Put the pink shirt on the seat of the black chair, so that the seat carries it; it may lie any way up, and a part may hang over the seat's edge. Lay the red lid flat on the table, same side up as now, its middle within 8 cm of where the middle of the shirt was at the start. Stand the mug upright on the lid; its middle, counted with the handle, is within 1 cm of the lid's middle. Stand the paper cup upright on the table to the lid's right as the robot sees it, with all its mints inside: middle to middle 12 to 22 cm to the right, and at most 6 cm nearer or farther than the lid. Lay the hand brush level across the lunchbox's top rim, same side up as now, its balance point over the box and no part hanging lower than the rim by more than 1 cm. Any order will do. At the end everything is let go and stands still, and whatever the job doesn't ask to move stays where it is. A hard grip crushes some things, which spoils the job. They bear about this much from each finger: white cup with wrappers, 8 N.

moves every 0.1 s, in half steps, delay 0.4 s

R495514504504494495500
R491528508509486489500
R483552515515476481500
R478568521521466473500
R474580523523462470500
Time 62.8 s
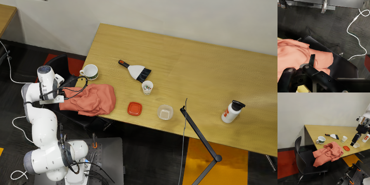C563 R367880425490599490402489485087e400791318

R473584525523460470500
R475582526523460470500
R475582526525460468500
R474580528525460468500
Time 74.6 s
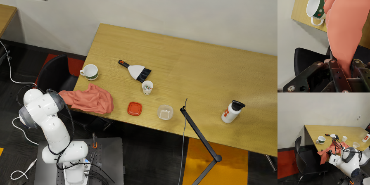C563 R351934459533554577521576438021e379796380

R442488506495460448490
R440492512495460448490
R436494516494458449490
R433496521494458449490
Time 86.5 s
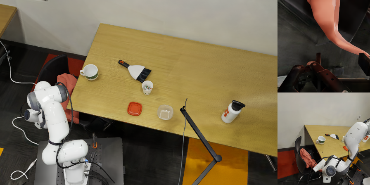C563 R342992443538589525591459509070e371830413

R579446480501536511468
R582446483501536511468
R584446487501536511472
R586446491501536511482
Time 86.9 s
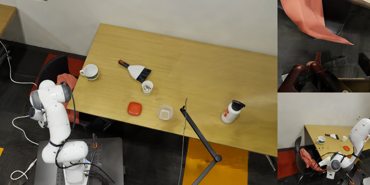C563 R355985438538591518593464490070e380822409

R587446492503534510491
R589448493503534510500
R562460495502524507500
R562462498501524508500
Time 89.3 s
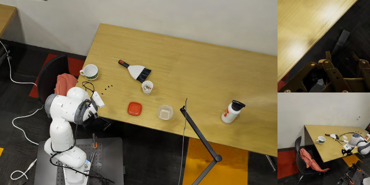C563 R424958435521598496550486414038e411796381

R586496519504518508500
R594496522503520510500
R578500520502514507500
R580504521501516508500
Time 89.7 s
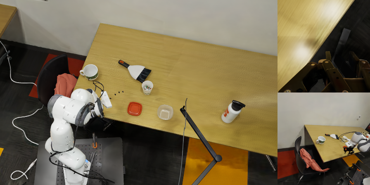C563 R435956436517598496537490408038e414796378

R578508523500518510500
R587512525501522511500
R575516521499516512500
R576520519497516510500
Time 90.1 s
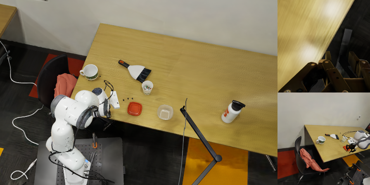C563 R448953437514599497525493403038e417796376

R580522521497518513500
R587520525497520513500
R574522522497514513500
R574524522497516513500
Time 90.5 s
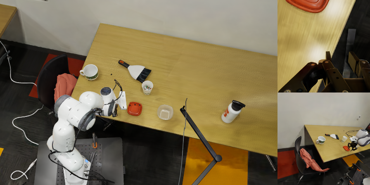C563 R460951439511599499511498401038e421797375

R570526521497516513500
R568526523497516513500
R561526522497512513500
R548526520497508513500
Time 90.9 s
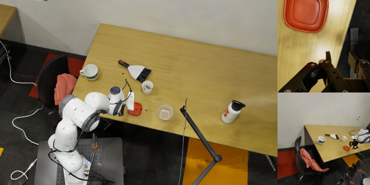C563 R472951440508600500498500400038e427800376

R538526519497506513500
R532526517499504512500
R526524515499502512500
R522524514497500510500
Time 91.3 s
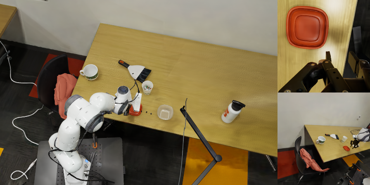C563 R482951441506600500486501401038e431802377

R520522513497500510500
R520522513497500510500
R520522513497500510500
R517522511497498510500
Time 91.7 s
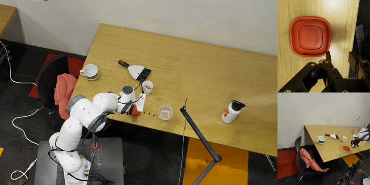C563 R487952442504600501480502402038e434804377

R511522509497496510500
R505520509497496510500
R501520508497494510500
R499518507497494510500
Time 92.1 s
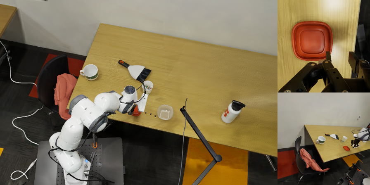C563 R490953443504600501478502403038e436806378

R499518507497494510500
R502516507497494508500
R504514505499496504500
R502508504
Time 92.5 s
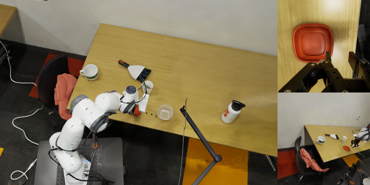C563 R491953443503600501477502403038e437806378

hold
hold
R498496499
R498494499
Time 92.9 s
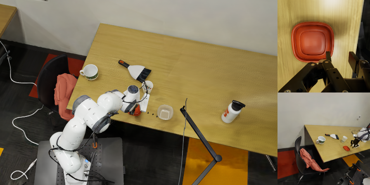C563 R491955444499600500479500402038e439808378

R498496496
R498496496
R498496496
R498496496
R498496496
R498496496
R497522498
R496548499
R496570499
R498584503
R504586508
R509570512
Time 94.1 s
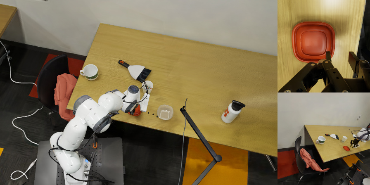C563 R491956444498600500479500402038e440809379

R513560515502502494500
R516550515502502494500
R516544515501502493500
R517540514501502493500
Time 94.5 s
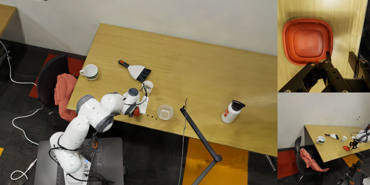C563 R488965443496600499479499402038e443813381

R516540515501502493500
R516540515501502493500
R515538514502502494500
R516536512503502492500
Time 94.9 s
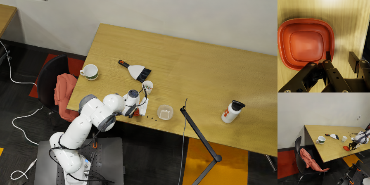C563 R488970443496600499479498402038e445816383

R516532512503502492500
R514528511501502493500
R514524511501502493500
R514522511501502493462
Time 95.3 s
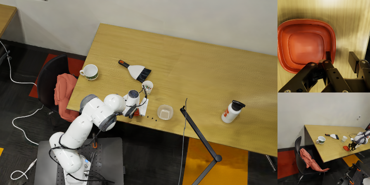C563 R488972443496600499480498402038e446818384

R514520511501502493462
R514520511501502493466
R510518510502502494476
R507514508502502497486
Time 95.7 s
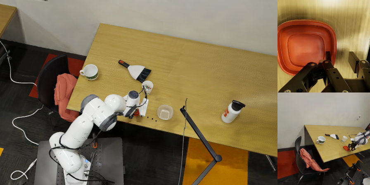C563 R489974443496600499479499402038e447819385

R505510504501502498493
R502510501500500500493
R500510500500500500493
R498510499
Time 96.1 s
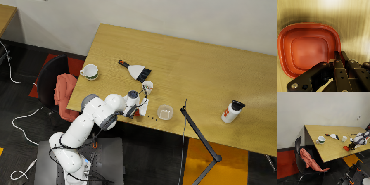C563 R490975444498600499479499402007e447820386

R500510497
R500510497
R500510497
R500510497
R500510497
R500510497
R500510497
R500510497
R500510497
R500510497
R500510497
R500510497
R500510497
R500510497
R500510497
R500510497
R498484499
R498458499
R480436502
R464414505
R431418510499504502493
R403430508498506503493
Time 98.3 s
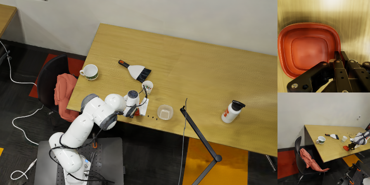C563 R490975445499600500478500402007e447821387

R382446505495506504493
R404458493496504505493
R407464493496504505493
R411466494498506503493
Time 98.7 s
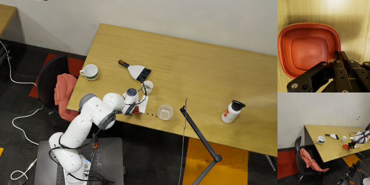C563 R489969449501600502478502403007e444818386

R402466499499506502493
R417466499
R413466501499504502493
R413466501500506500493
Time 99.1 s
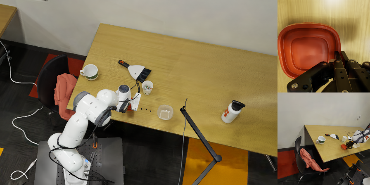C563 R475967452500600500476500403007e438814388

R406466503500506500493
R423468498
R420468499500504500493
R417468499500506500493
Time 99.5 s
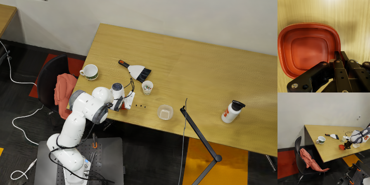C563 R463967455499600500474500403007e433812390

R410468501500506500493
R427468496
R424468497500506500493
R421468497500506500493
